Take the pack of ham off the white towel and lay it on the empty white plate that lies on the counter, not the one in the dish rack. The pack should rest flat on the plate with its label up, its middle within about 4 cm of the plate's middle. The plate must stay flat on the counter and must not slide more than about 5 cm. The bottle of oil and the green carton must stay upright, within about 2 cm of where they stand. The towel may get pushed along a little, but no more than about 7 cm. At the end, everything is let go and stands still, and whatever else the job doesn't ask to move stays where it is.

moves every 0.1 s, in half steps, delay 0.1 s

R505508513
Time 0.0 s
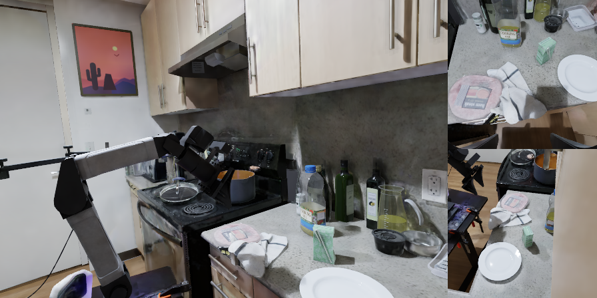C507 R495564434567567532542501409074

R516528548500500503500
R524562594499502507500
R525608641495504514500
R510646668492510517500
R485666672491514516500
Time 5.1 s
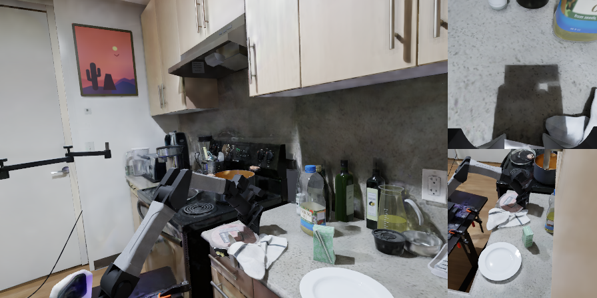C507 R523619498563574524537499407056

R438516499495488512505
R439516501495488512500
R439514504496486510500
R444516505496486510500
R444514505495486512500
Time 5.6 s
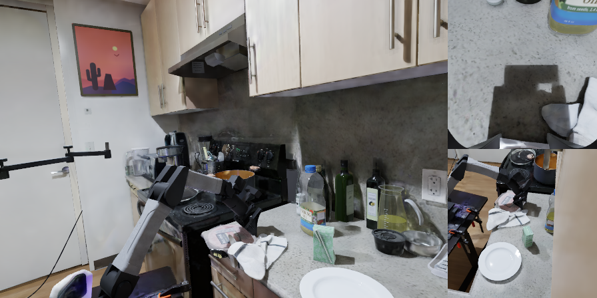C507 R520619496563574523536499407065

R445512506495486512500
R444512505495486512500
R446512508496486510500
R452512507496486510500
R458512507496486510500
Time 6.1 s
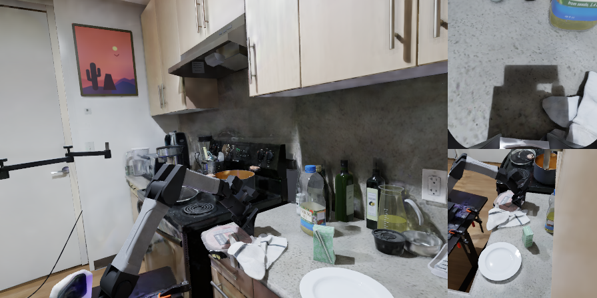C507 R517619496563574523536499407065

R459512508496488510500
R459512508496488510500
R459512508496488510500
R464510510497488509500
R472510509497488509500
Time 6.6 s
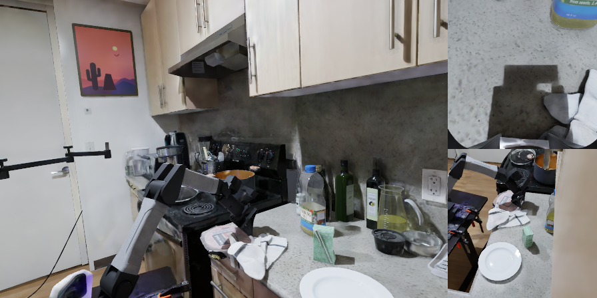C507 R515619496562575524537499407065

R480510506499492507500
R487510505500494506500
R492510503500496506500
R492510503
R492510503
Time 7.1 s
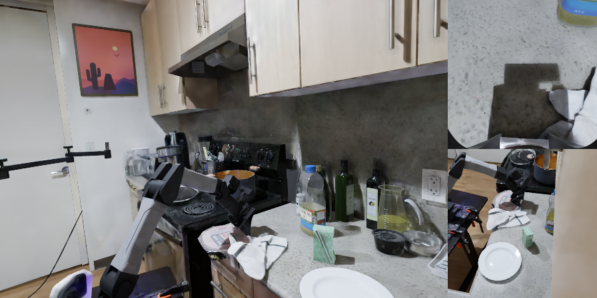C507 R513619496560576525540499408065

R492510503
R494510503
R493510502
R494510503
R494510503
R494510503
R494508503
R494510503
R494510503
R497500503503500500500
R499492504507502496500
R504472507517506488493
R514450508523512481493
R521428506530516473491
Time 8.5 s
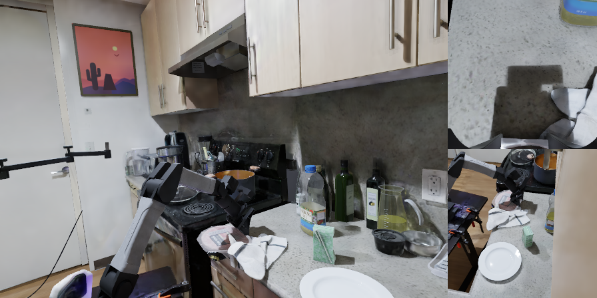C507 R512618497561574528541501409058

R529406507537522469500
R524396498543530472494
R518392489547534473500
R505398474552540480500
R493408463552544485500
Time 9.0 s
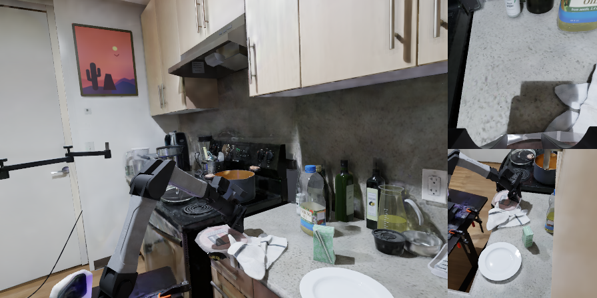C507 R507614499568563539538515409049

R487418455554548492500
R489420457556550492500
R489420457558552494500
R487424455558552494500
R486426457559552495500
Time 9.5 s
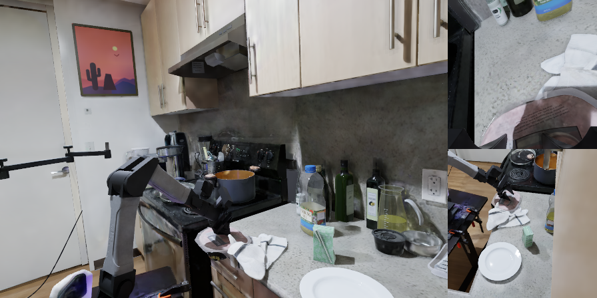C507 R494612492572556542522538410049

R487428455559552495500
R489430457561552496500
R489430457561552496500
R489432457561552496500
R486434457562552498500
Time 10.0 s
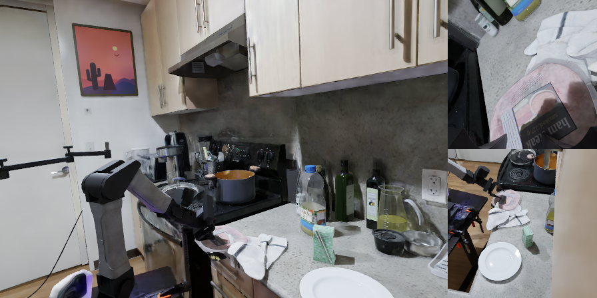C507 R480610485576549542504562421049

R486440457564552496500
R487444458564550496500
R489456459565548495500
R487464461566546496500
R500472465566546496500
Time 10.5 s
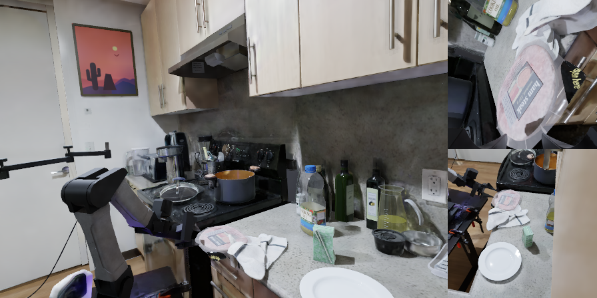C507 R466612478580542544490581442049

R516474471565546495500
R529472478552542494500
R535488478539538496505
R539482484538536494505
R541482489535532495500
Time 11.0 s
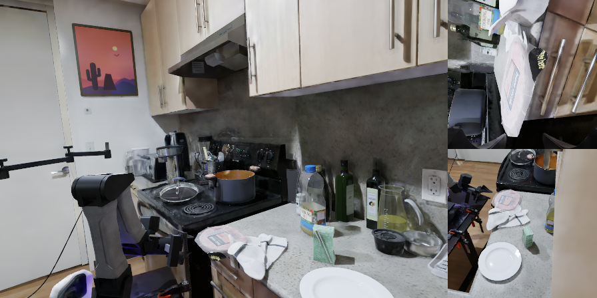C507 R461615476584531545483593467053

R539482487531530493500
R538478489528530493500
R536474490525528493500
R538472492525526493500
R539472493528526493500
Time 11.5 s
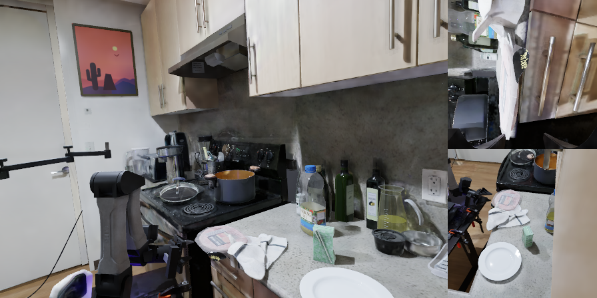C507 R461619475585528544481595476054

R537478493525526493500
R537474493522526494500
R537466493520526494500
R539458496521524492500
R539458496521524492500
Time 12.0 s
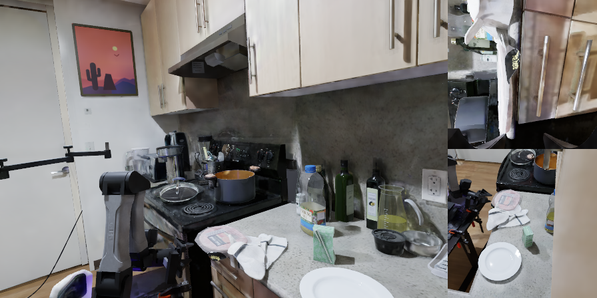C507 R461622475586527544480596480054

R538458497521524492500
R538460494518524492500
R534466496515522492500
R527470500514516494500
R521478501510512495500
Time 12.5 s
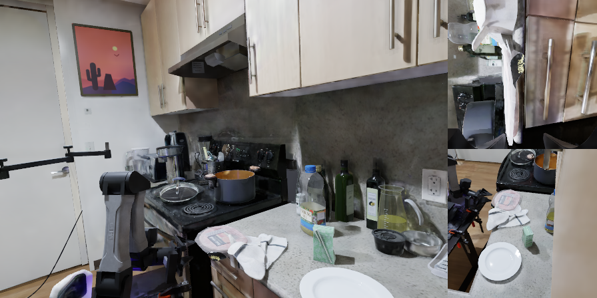C507 R463618475588523541481597487054

R514492497503508497500
R507498498
hold
hold
hold
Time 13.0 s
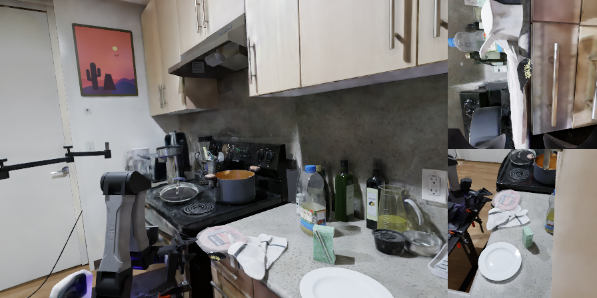C507 R465616475591520537482598491054

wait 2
R506502505
R512504508
R525506518500496500500
R533510526499492499500
R539512534496490499500
R537514537493488499500
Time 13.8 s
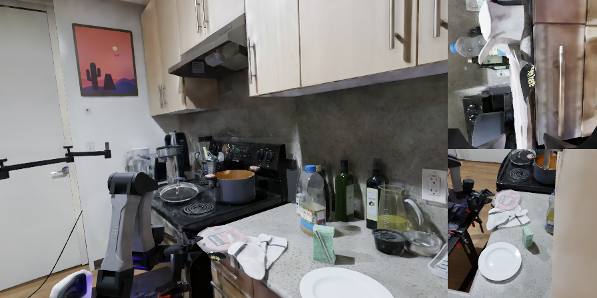C507 R472616476592518535483598494054

R528510534494486500500
R521508530497486500500
R511508524496488502500
R504508520496490502500
R498506514496492502460
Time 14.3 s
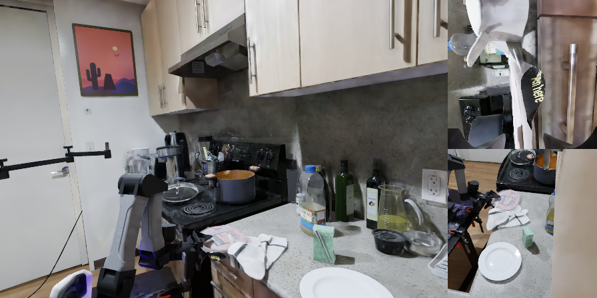C507 R479617481591518537483598494054

R495508509494492500460
R493510504494494500461
R494510503496494502481
R494514503493494502484
R494514503493494502485
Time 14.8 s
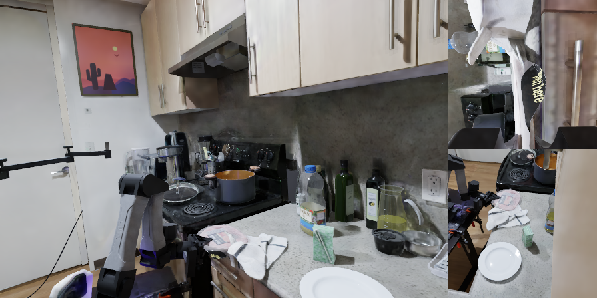C507 R479616482591517538484599495016

R494514503493496502485
R494508503493496502490
R494500503493496502490
R496482504494496500490
R497464506
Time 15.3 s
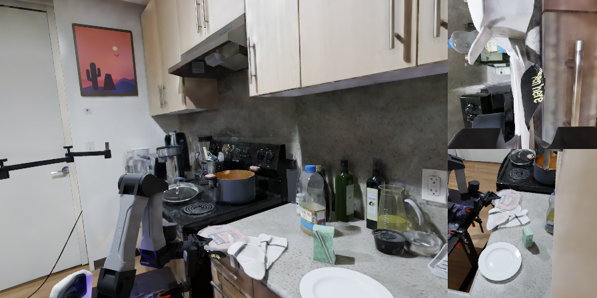C507 R479616482591518538484598493015

R500440508501496493490
R503420511507496487490
R506398514509496484490
R509380517511496483487
R515358519518498481488
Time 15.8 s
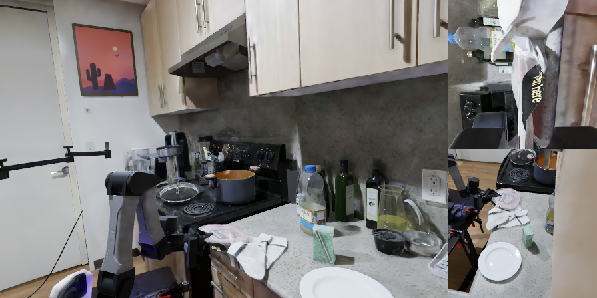C507 R480610482590519538485598486013

R519334523526500478488
R519346521533502482490
R518352516536504482490
R515372511533506485490
R513390507531506488490
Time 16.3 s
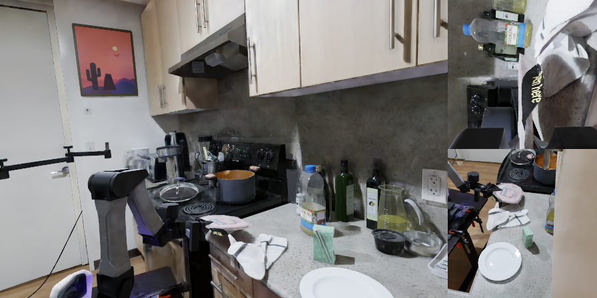C507 R481599485590516542491598483012

R512396505532506489490
R510396504532506489490
R510398504534506490490
R510396504535506489490
R510396504535506489490
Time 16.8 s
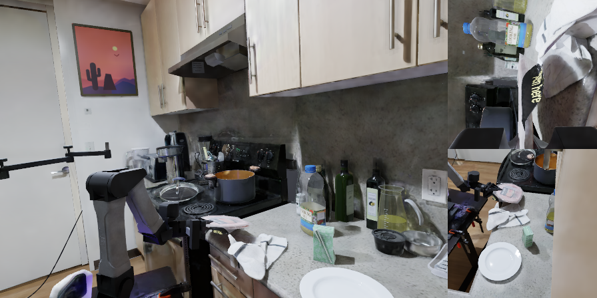C507 R482599485590516541491598481012

R509406503532506489490
R507436498525506493490
R504474496511504500490
R501504496
R500510497
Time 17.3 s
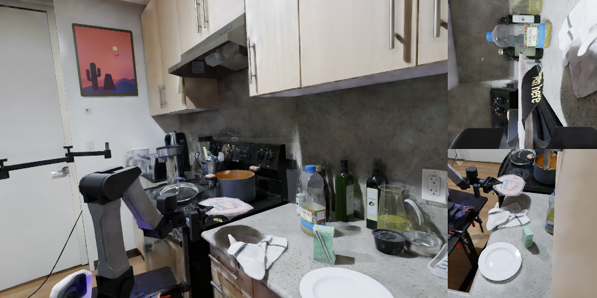C507 R483585486591505541496600497012

R500504497
R499504499
R499504499
R499504499
R499504499
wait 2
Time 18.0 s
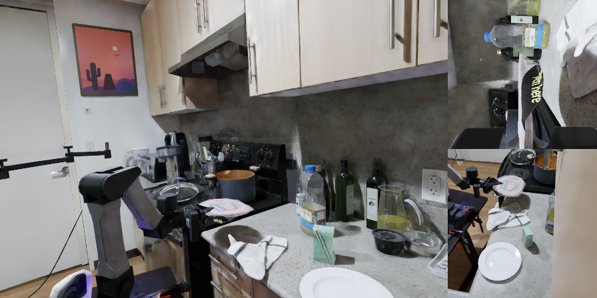C507 R483586486591506541495600496012

hold
R500504500
R500504500
R500504500
R500504500
R499504501
R507504487
R513504474499502499490
R525506450
R530510432497504500490
R529508434
R528506438499500499490
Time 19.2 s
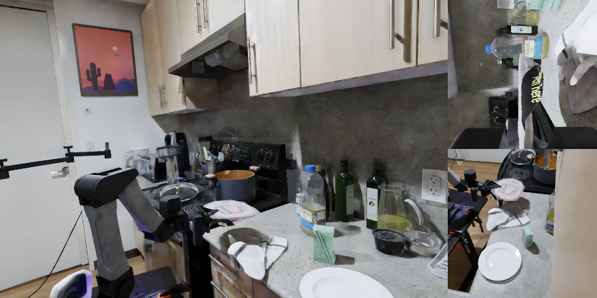C507 R489586477593506536495600497012

R526510440
R526516437496496502490
R513512460494494500490
R511508464497494500490
R517512458497492500490
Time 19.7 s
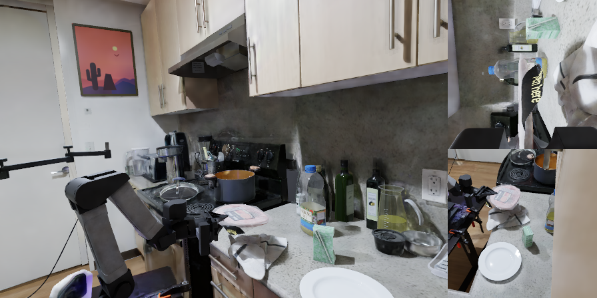C507 R497585462595505531495600499012

R526518440496496502490
R515516457496496502490
R513510463496494499490
R516508460496490499490
R523512443497492500490
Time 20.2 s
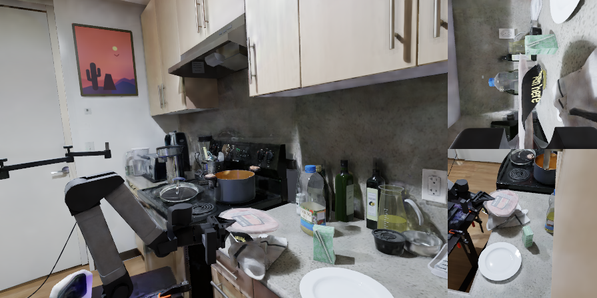C507 R504586450595506529494600499012

R514510461497494500490
R512510467497492500490
R516512463497490500490
R525512447497492500490
R520514464496494502490
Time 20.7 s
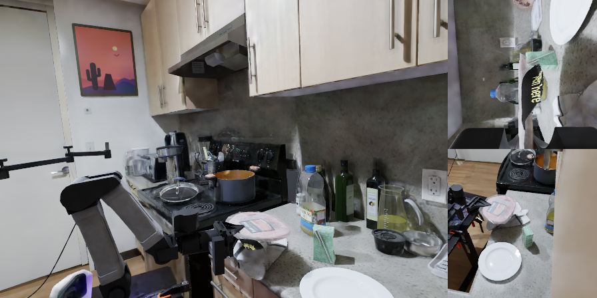C507 R510585437596505527495600500012

R523520469494494503490
R529514466496492502490
R541510450496494502490
R536500465
R540494469498494496490
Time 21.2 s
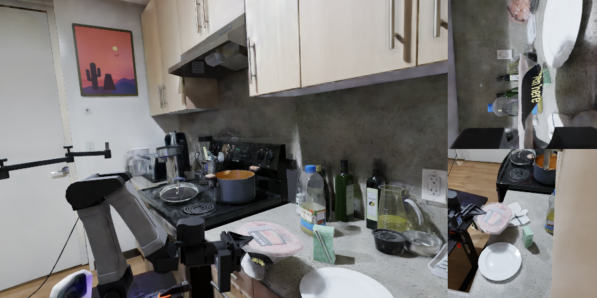C507 R516588424597508523492600500012

R544498467497492497490
R555504453497494500490
R562508445497498500490
R565512451497498500490
R566518455497496503490
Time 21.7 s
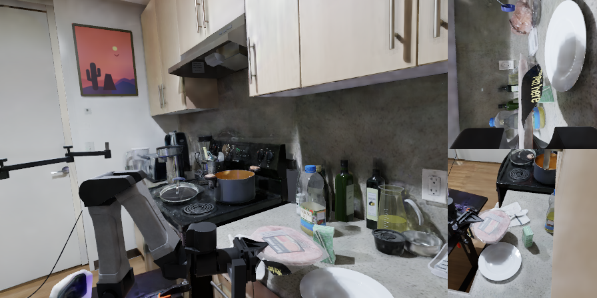C507 R525588412598508520492600501012

R568518457497496503490
R572516455496498502490
R572520455497498503490
R550522473
R550528476497498506490
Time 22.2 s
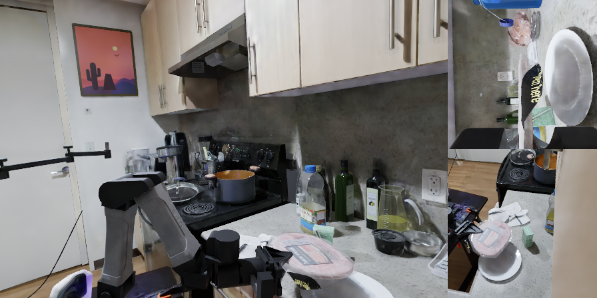C507 R538590401598509517491600501012

R556532481497496506490
R563532479496498504490
R543526483
R538528492496498504490
R538528500496498504490
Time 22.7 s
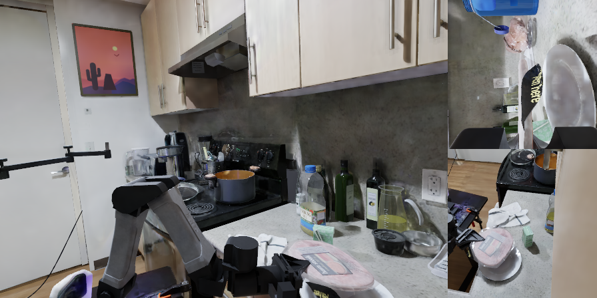C507 R547593396598511516489599500012

R541530503496498504490
R536532506497498506490
R531530505
R528526505
R527524506
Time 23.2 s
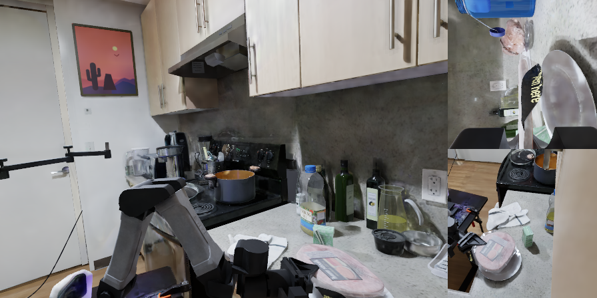C507 R551595395598513516487599500012

R527526509
R529528510
R526528513
R522524515
R517518514
